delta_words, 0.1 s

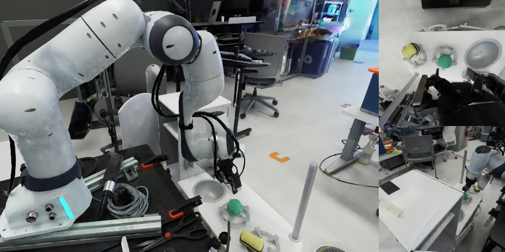R 164 697 763, 21 98 -4, -48 13 87, 86. Camera 836, 0 47 88, 100 0 0

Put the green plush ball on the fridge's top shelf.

R right 3 down 7 near 4 ccw 1 tipleft 1 open 1
